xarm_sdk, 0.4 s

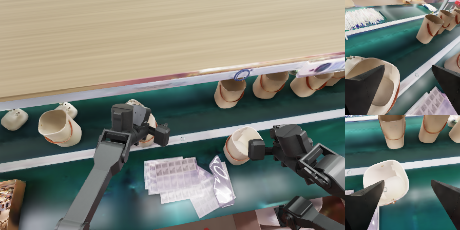R 236 -260 183, 64 -7 -76, -11 -99 0, 85. L 375 110 184, 57 -57 -59, -60 -78 18, 86. Camera 55 101 822, 46 -8 -88, -17 -99 0
right.set_servo_cartesian([236.4, -259.5, 183.3, 179.8, -40.2, -6.4])
right.set_gripper_position(844)
left.set_servo_cartesian([375.4, 110.2, 184.4, 163.4, -51.7, -24.6])
left.set_gripper_position(846)

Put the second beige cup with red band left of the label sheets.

right.set_servo_cartesian([236.4, -259.5, 183.3, 179.9, -40.3, -6.4])
right.set_gripper_position(850)
left.set_servo_cartesian([416.7, 227.9, 164.1, 180.9, -51.3, -30.0])
left.set_gripper_position(847)
